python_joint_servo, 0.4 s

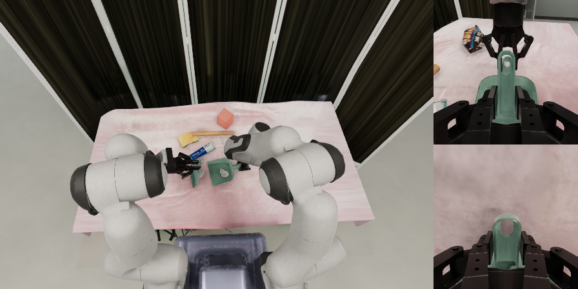R joints 19 20 -3 -135 32 153 21, 479 -98 43, -4 21 -98, -98 -20 0, 28. L joints -5 12 15 -146 -85 108 112, 435 120 144, 19 -91 -37, -98 -21 0, 19. Camera -99 28 1200, 52 0 -85, -1 -100 0
right.servo_j([0.337, 0.354, -0.056, -2.362, 0.558, 2.674, 0.365])
right.gripper.move(0.028)
left.servo_j([-0.085, 0.213, 0.262, -2.555, -1.475, 1.885, 1.951])
left.gripper.move(0.019)

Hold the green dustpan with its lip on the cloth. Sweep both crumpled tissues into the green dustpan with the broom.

right.servo_j([0.339, 0.355, -0.056, -2.360, 0.558, 2.668, 0.368])
right.gripper.move(0.018)
left.servo_j([-0.087, 0.201, 0.262, -2.562, -1.472, 1.889, 1.946])
left.gripper.move(0.009)
